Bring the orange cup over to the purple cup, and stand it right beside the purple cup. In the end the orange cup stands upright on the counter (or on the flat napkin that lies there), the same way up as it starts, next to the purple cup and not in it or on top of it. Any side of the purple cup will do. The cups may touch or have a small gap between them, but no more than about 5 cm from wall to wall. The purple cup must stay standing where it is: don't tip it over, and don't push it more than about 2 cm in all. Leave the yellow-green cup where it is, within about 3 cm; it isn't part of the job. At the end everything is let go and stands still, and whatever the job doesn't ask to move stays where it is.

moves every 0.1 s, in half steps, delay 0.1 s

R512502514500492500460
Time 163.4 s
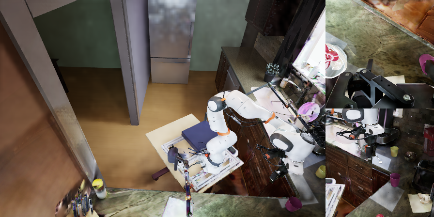C540 R664747380493599492590510542089e594674480

R526506529500484500460
R550510554499474502460
R567514574499468502468
R590518598498462499477
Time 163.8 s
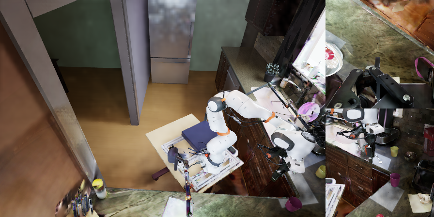C540 R668748384492599492587511549063e593674479

R604522613498458499486
R610524620497454498495
R611524623497452498500
R614526622498448499500
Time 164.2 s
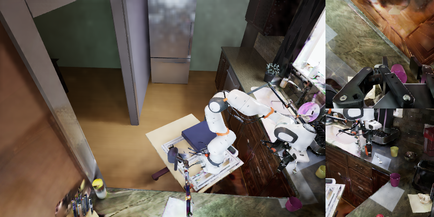C540 R683751401493599490574512566045e592674479

R615528621501446498500
R619530619501444498500
R623530617503442500500
R627526617502442501500
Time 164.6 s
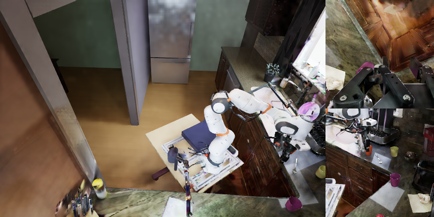C540 R699756420495599486554514583045e592674477

R632526621503440502500
R635526621503440502500
R636528619503438502500
R636530616502438501500
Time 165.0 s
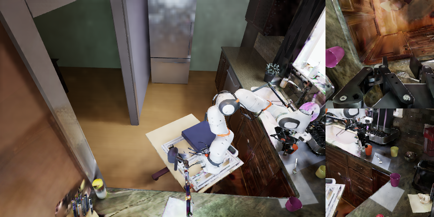C540 R715761439499599485528515595045e600671472

R636534616502440501500
R637536617502442501500
R638538620502444504500
R640542620503446502500
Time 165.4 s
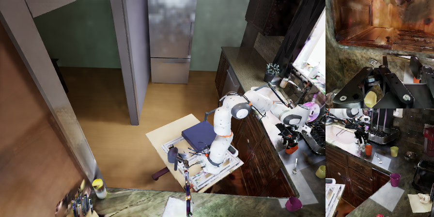C540 R732766457502599484499516599045e614671464

R644548622505450504500
R644556622506454502500
R644564622506460502500
R632570611506464502500
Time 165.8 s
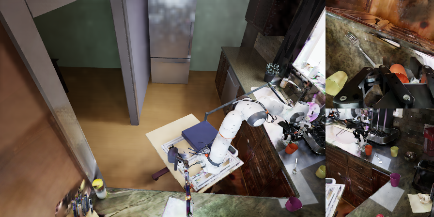C540 R748773475505598484471517594045e633675454

R620572597505468504500
R597572571504478505500
R579568548502484504500
R555556523500492503500
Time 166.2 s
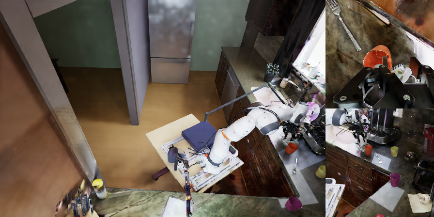C540 R763784489507599487456515588045e652684449

R540542507
R500500500500500500500
R500500500
hold
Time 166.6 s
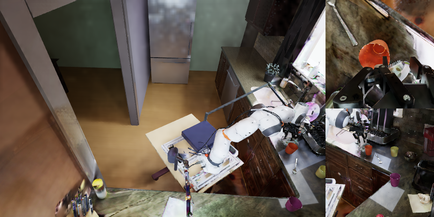C540 R765786492508599488454515588045e656687448

hold
R502506497505494494500
R504512495509488484500
R507524490516480475500
R503534480518474469500
R498544472519470467500
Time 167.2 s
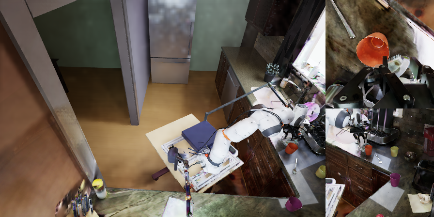C540 R768788493516599495450513586045e655687446

R495550469518470466500
R497552473513476472500
R500552480509480477500
R507546490503488485500
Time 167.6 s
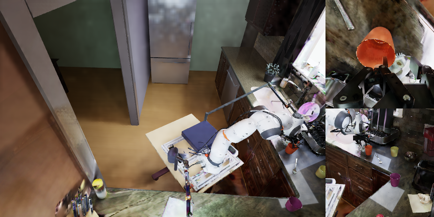C540 R769796490530595508442512580045e652686441

R514542498503492490500
R516534502500494493500
R518526503499498494500
R516514502499500494460
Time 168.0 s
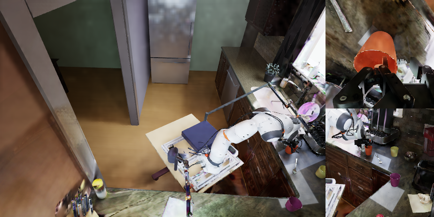C540 R769803489533594510438513578045e655688439

R516502502501500496460
R517494500501502496460
R518492499499502494467
R516494499499502494476
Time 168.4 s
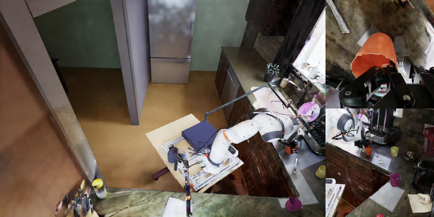C540 R769805489533594511438513577019e656689439

R516496499501502496486
R513496499500502497495
R510498500
R508498499
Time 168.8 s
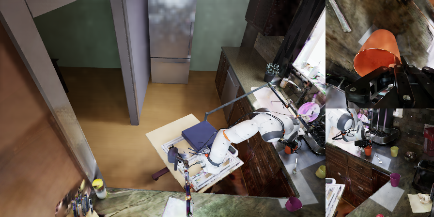C540 R770805489535593510439514578004e656689440

R507498500
R506498499
R503498500
R503500500
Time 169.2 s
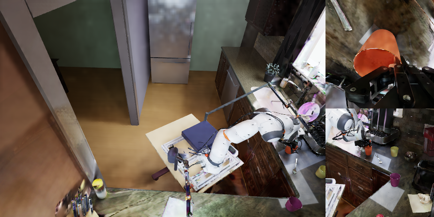C540 R771805489535593510439515578004e656689440

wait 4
R487488501
R474474501
R459450492
R443426480
R436414431499506502496
R433416385496512502496
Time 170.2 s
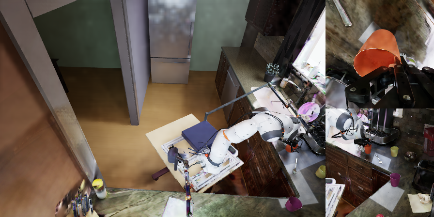C540 R770799490536592512440513579004e653687439

R443438344492522504496
R448460326489528505496
R455482324491536506496
R460492330492540507496
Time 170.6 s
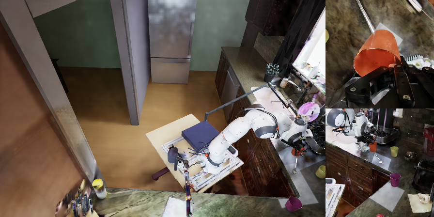C540 R768788469539592508450514586004e641680439

R465498334495546506496
R468500333497552508496
R467502335498558506496
R467500335498560506496
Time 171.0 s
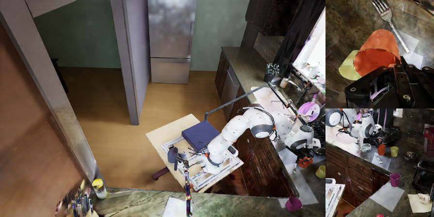C540 R767788444539592498471514595004e637678438

R467498335498560506496
R466498336498560506496
R460500337498560506496
R456502339498560506496
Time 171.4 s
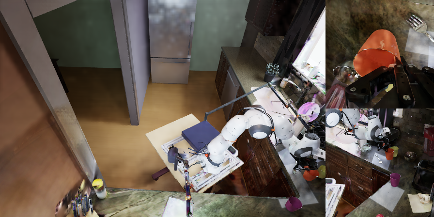C540 R764788418536592487501514599004e636678435

R447506345498556506496
R440508348500554507496
R435512366501548506496
R431516378501544506496
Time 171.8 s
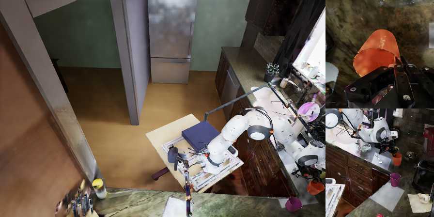C540 R758789394531592477529514595004e635678433

R432520403501536506496
R433522422501528506496
R444524447501518506496
R452524465501510506496
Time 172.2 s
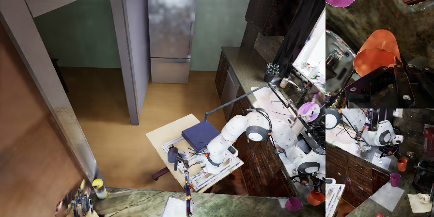C540 R750791378526592472545514588004e634679430

R463520486501506506496
R472514497
R478510504
R479508505
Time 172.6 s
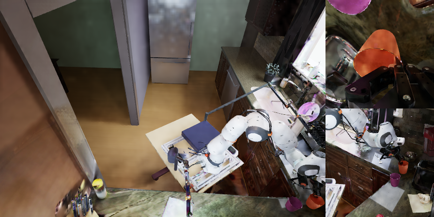C540 R747792374525592471548515587004e634679429

R480508503
R480508503
R480506503
R486502502
R490498503
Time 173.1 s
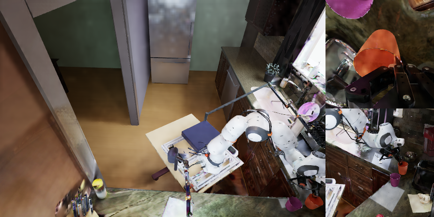C540 R746794374524593471548515586004e634679429

R495494504
R495494504
R496494502
R497496500
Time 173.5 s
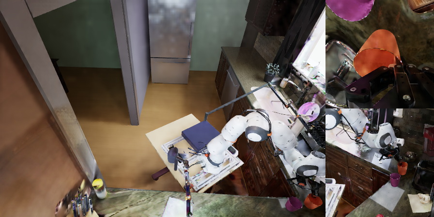C540 R745794375523593471548515587004e634679430

hold
hold
hold
hold
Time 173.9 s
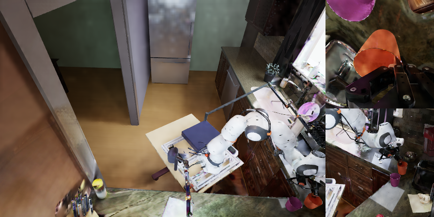C540 R745793375523593471548515586004e633678430

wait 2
R494520498
R486536495
R484554495
R489564495
R501560496
R510554497502498494496
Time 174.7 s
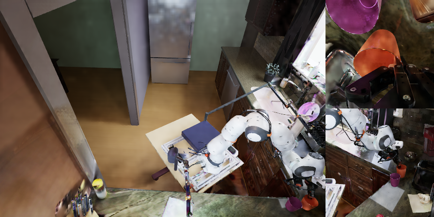C540 R741799374520593470548517586004e634679429

R516540499503498492496
R517528500502498494496
R517518500502498494496
R517512500502498494496
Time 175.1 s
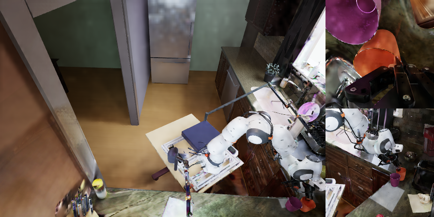C540 R740804374521593471548516586004e635680426

R517510500500498493540
R517510500500498493540
R517510500502498494539
R513510502501498496530
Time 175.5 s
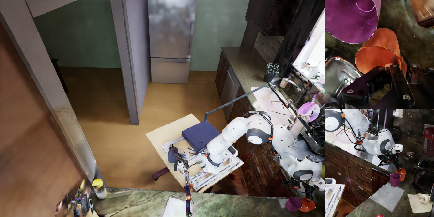C540 R741804374522593471548516586019e635681426

R505492506501500498521
R499474509501500498513
R491442516500500500522
R481416523500500500518
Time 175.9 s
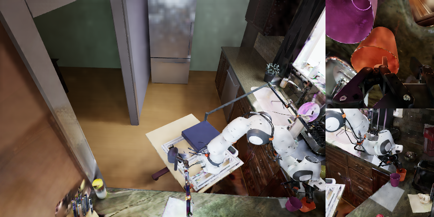C540 R742804375524593472548514587045e636681426

R472400529499498502540
R456398533498498506537
R452416529497500508529
R451432526499500509520
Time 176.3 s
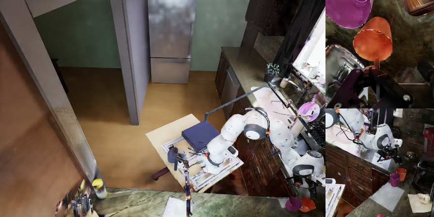C540 R743792377527592472549513587073e631677433

R456460520500498507512
R463480513501498508500
R469492509501498508500
R472498507501498508500
